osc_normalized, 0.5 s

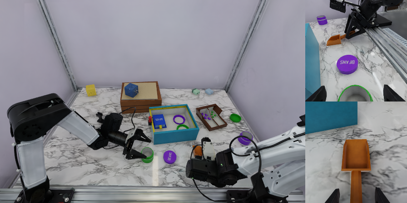R 151 -228 33, 70 -4 -72, -7 -100 -2, 43. L 181 21 80, -22 -94 -27, -97 24 -5, 77. Camera -180 1 658, 76 -1 -64, 0 -100 1

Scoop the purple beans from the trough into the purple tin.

[0.010, -0.010, -0.010, 0.000, 0.000, 0.000, 0.08, 0.000, 0.000, 0.000, 0.000, 0.000, 0.000, -0.63]
